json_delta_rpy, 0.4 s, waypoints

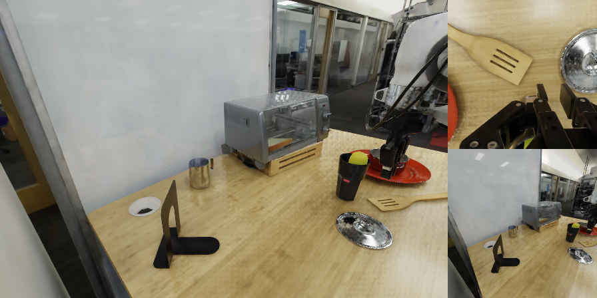R 415 -60 128, -3 2 -100, 3 100 2, 23. Camera 306 563 419, 71 -57 -41, -63 -77 -3

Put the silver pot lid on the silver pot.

{"arm": {"position": {"x": -5.5, "y": 100.0, "z": -18.0}, "rotation": {"roll": -1.2, "pitch": -1.3, "yaw": 22.5}}}
